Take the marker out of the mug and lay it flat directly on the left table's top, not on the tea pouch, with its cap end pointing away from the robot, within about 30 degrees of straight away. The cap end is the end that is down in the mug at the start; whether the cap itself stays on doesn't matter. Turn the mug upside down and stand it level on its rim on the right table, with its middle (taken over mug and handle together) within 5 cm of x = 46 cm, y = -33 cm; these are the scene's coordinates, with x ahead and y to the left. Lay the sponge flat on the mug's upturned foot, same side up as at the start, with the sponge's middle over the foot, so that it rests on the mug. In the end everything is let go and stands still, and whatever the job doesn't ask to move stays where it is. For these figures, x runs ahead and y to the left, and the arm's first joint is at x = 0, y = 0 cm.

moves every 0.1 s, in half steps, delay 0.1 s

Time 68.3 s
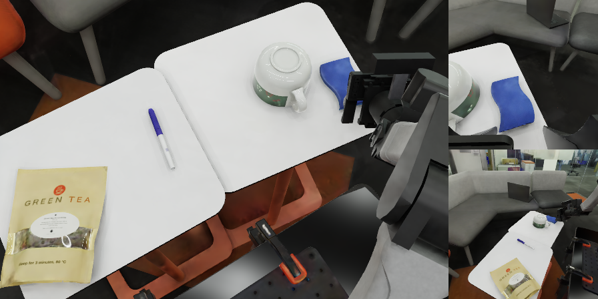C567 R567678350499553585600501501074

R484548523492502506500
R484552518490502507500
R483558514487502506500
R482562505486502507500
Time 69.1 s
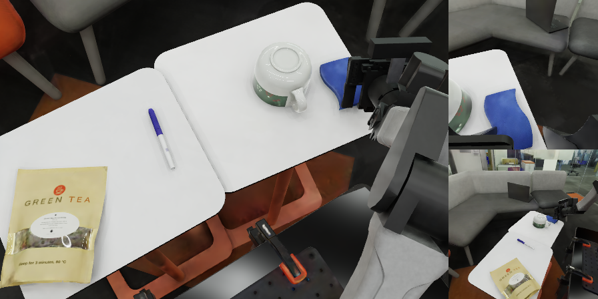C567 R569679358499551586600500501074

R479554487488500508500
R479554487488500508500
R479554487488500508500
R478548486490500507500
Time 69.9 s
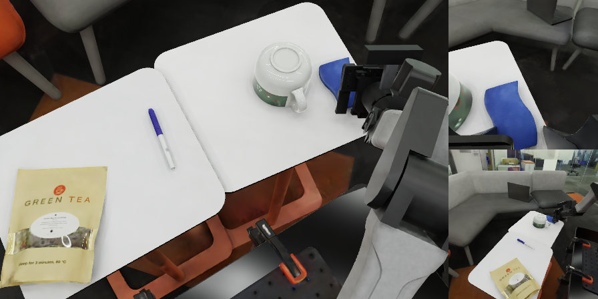C567 R567685357498555584600503500074

R495508496
R495506496
R495506496
R495506496
R497506495
R495506496
R497506495
R498506497
R498506497
R498506497
R498506497
R498504497
R498504497
R498504497
R498504497500500500495
R498504497500500500495
R498504497499500498490
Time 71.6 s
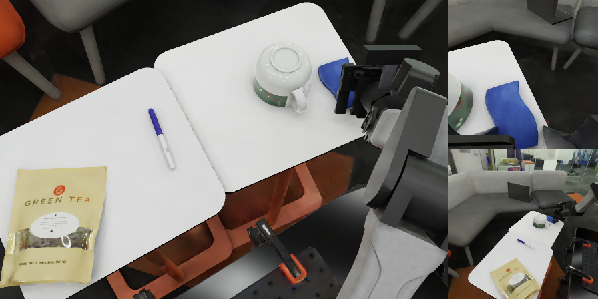C567 R566685357497555584600503501069

R505504497499502498490
R505504497499502498495
R508502497499502498490
R509502496499504498495
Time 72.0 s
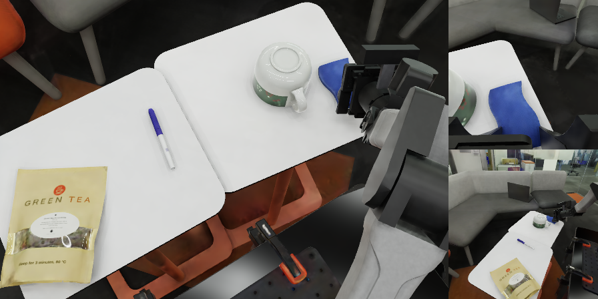C567 R565685357496555583600504502057

R507502496499502498490
R504504495499502498490
R504504495499502498495
R504504495499502498490
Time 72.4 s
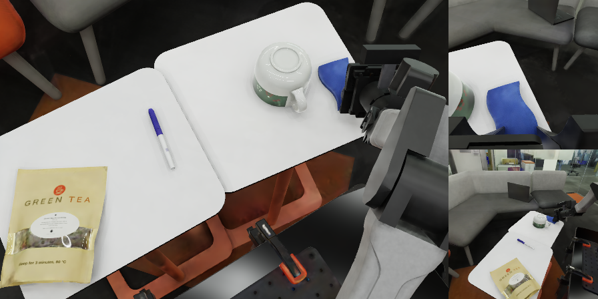C567 R566685357497554584600503501047

R498506494497500499490
R498506494497500499495
R498506494497500499490
R496508493496500501490
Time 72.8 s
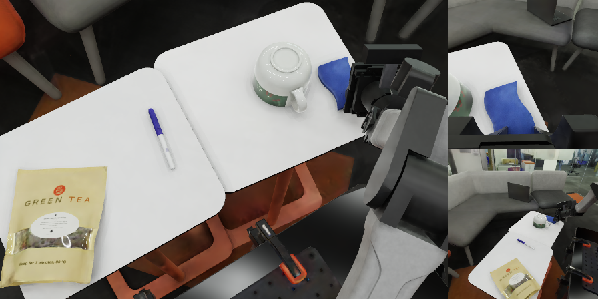C567 R567684357498554584600503500040

R496508493496500501495
R496508493496500501490
R493510493496500501495
R493508493496500501495
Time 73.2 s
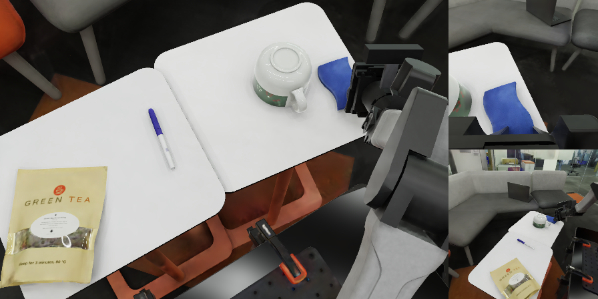C567 R567684357499554584600502500036

R493510493496498501490
R493510493496498501495
R493510493496498501495
R493510493496498501490
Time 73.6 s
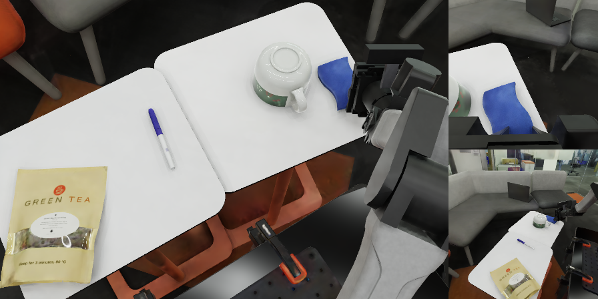C567 R567684357499554584600502500034

R493488493496498501495
R494468492496498501495
R497436492494498502490
R500406493496498501495
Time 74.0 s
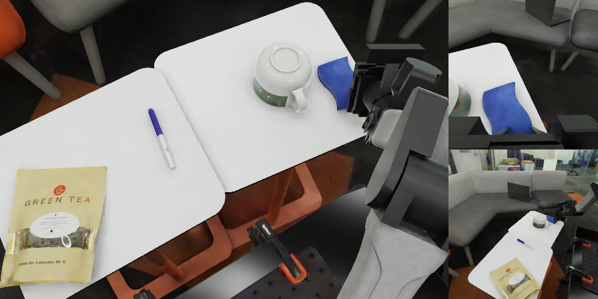C567 R567684357499554584600502499030

R506374498498496501490
R514346507506496498490
R510328522513496494490
R501318533520496491495
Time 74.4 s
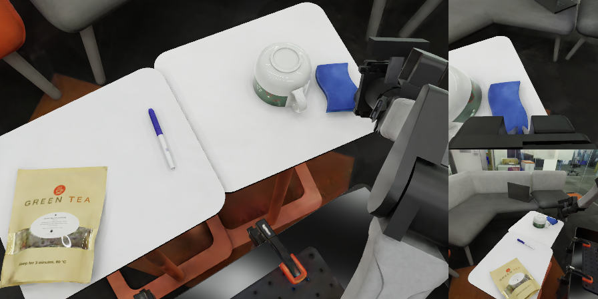C567 R565676352496563577600507500012

R468342539522496490494
R500500500500500500495
R500500500500500500500
R515508497
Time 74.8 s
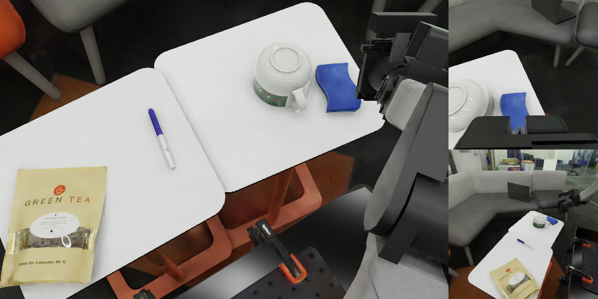C567 R561668353494563578600507502000

R523472506506504498500
R532440526517504493505
R533438531520504491500
R533436531520504491500
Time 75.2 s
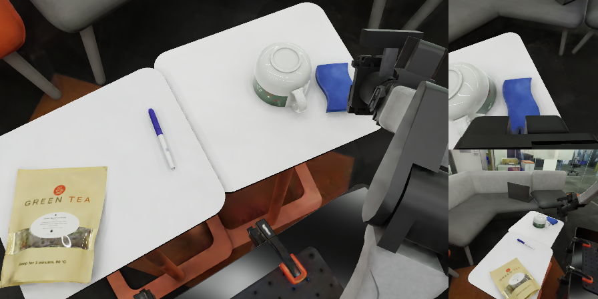C567 R559674349492568573599510502000

R531442520525510488540
R526446509529516485540
R514456495533524485540
R509460492538530484540
R508454502541530482527
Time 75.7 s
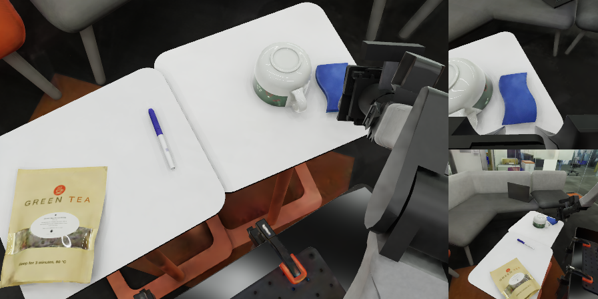C567 R560676344499565576600507495052

R512446511543530481515
R514430534539520483500
R515422548536512485500
R518420551531506489500
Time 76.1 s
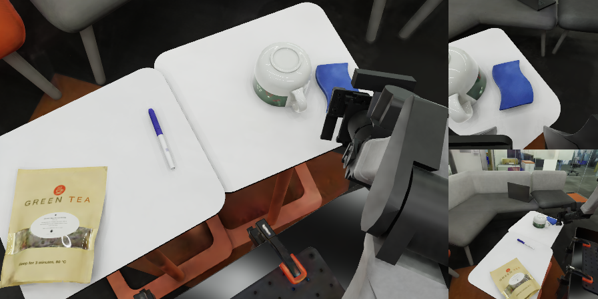C567 R559680338512560579598503483074

R514428541525504490500
R508438533520502494500
R506444530517500493500
R502454525514500495500
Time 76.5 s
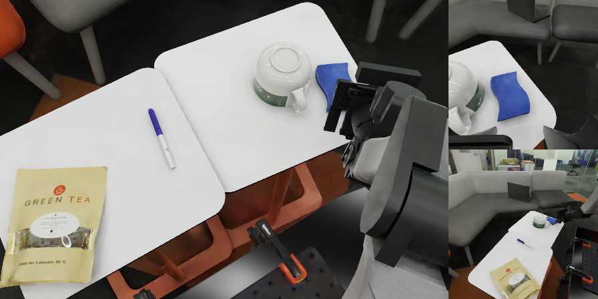C567 R561675342515554583598502481074

R500472517509498496500
R497492507
R497506499
R499508496
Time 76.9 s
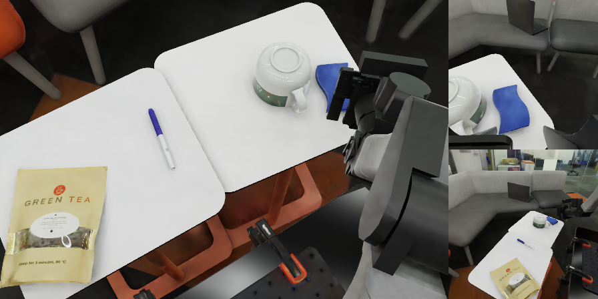C567 R561670345516548586598501481074

R499508496
R499508496
R499508496
R499508496
R499508496
R499508496
R499508496
R499508496
R499508496
R499508496
R499508496
R501506497
R501506497
R501504497
R494514495497500502500
R489524491494500502500
R482538484491500504500
R474550479487498506500
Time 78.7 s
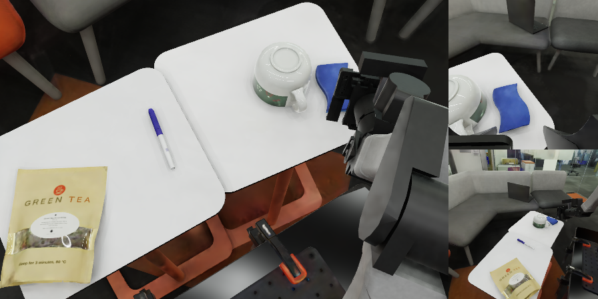C567 R561671344516549586598501481074

R470556477486498507500
R471554479486498507500
R478536486489498505500
R487522492495500503500
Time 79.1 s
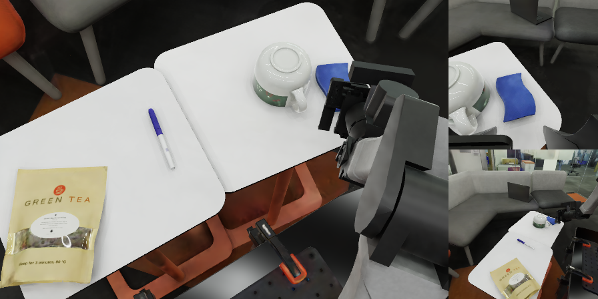C567 R558676342514554583598502483074

R492514496
R493512497
R493510497
R493510497
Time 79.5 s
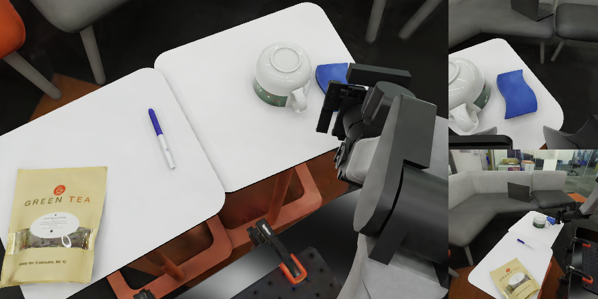C567 R557678341513555582598502483074

R494508499
R496504501
R498498504
R501494504
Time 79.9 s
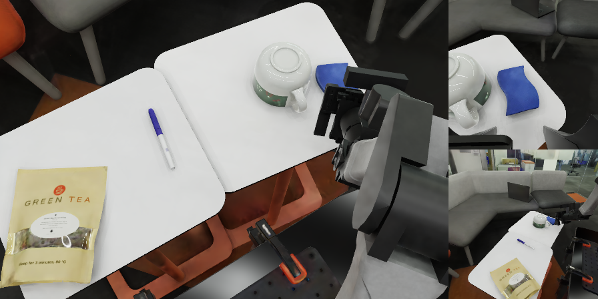C567 R556679340513557581598503483074

R502494506
R502494503
R502496503
hold
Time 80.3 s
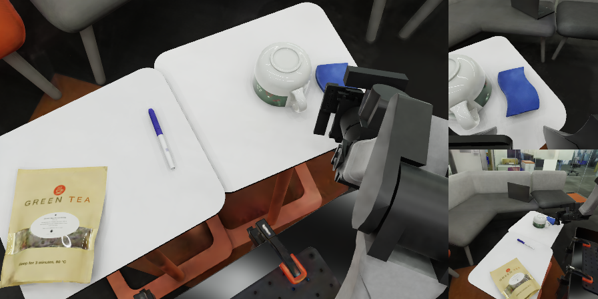C567 R556679340513556582598503482074

hold
R504504509
R505510518
R507516529
R507518536
R507514539
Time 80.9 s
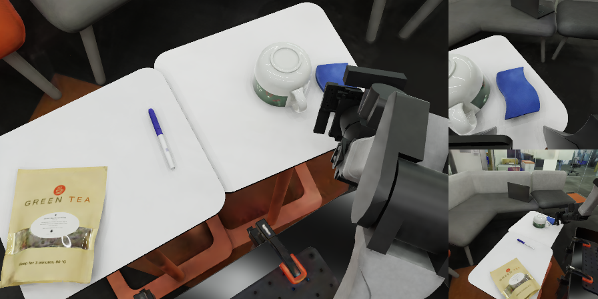C567 R557681343513556582598503482074

R505512535
R508512533
R509512530
R509516528494500502500
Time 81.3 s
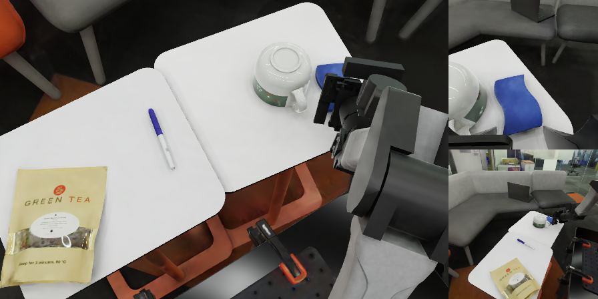C567 R558682349513554583598502483074

R507518524494500502500
R505518518492500503500
R502520513492500503500
R502518506492500503500
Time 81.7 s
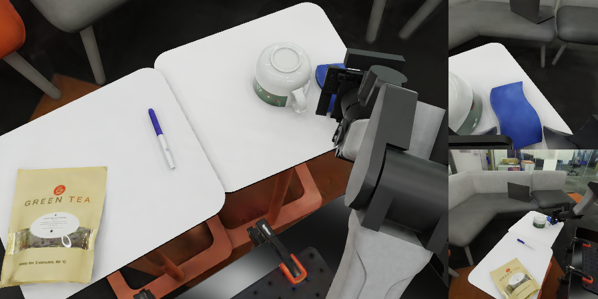C567 R559684354513554583598502483074

R501514502494500502500
R499510498
R499508498
R499506498
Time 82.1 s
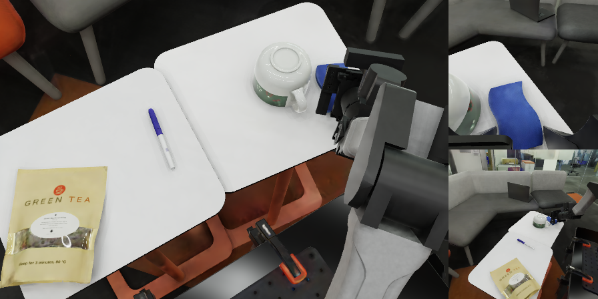C567 R560685354513554583598502482074

R499506498
R497506499
R498504501
hold
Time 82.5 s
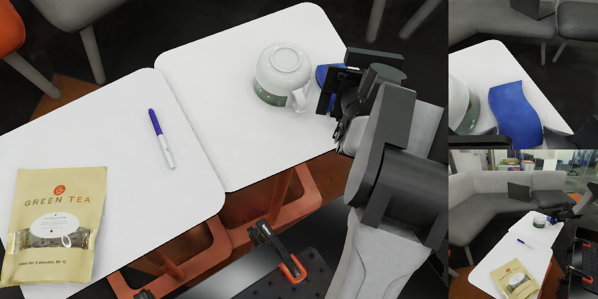C567 R560685354513556582598503482074

hold
hold
hold
hold
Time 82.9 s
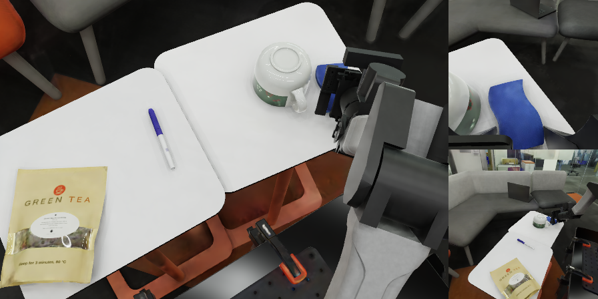C567 R559686354513556582598503483074

R503498501500500500495
R501498502500500500495
R500498500500500500490
R502500499500500500490
R502500499500500500490
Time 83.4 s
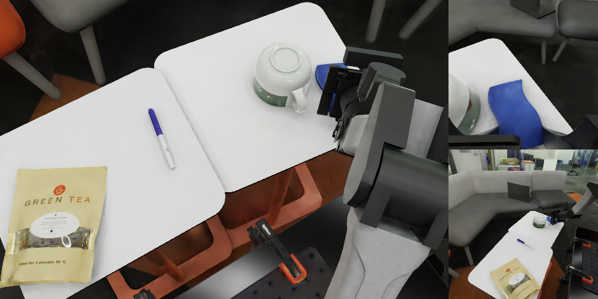C567 R559685354513556582598503482064

R502500499500500500490
R502500499500500500495
R502500499500500500495
R502500499500500500495
